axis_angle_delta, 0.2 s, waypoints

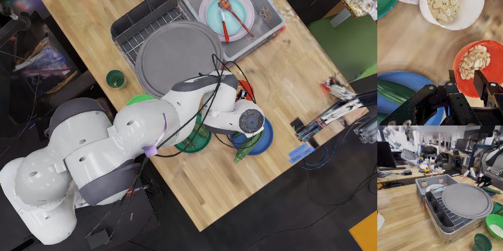R 672 22 101, 17 22 -96, 62 74 28, 30. Camera 438 -36 1140, 3 6 -100, 90 -43 0

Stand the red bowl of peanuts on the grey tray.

position: 1.1 -1.0 -0.7; rotation: -0.76 0.25 -0.60 1.8; gripper: 3.0
